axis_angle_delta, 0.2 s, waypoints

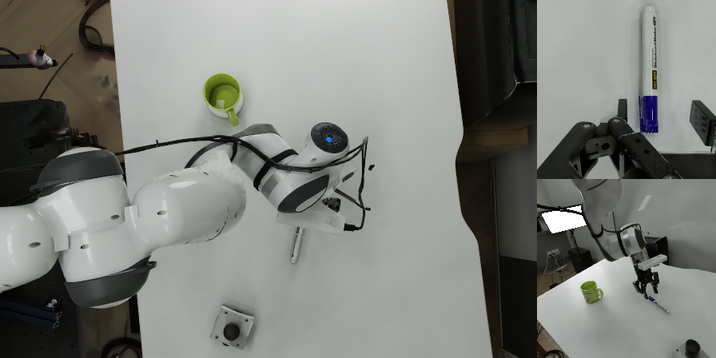R 631 26 43, -14 -39 -91, -95 31 2, 59. Camera 572 21 1421, -1 7 -100, 100 -10 -1

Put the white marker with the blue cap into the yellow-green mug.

position: 0.4 -0.2 -1.2; rotation: -0.72 -0.58 -0.39 1.2; gripper: 6.0
